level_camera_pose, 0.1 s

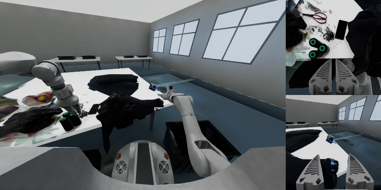R 233 441 754, -3 42 91, 100 -1 4, 118. L -468 435 442, -7 98 16, 92 0 40, 14. Base. Camera 587, 1 51 86, 100 -2 0
R558610439497542591600499504118 L383609360493598516592500540014 B500500500

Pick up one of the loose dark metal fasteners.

R558610439497542591600499504119 L383609360493598516592500540015 B510499489
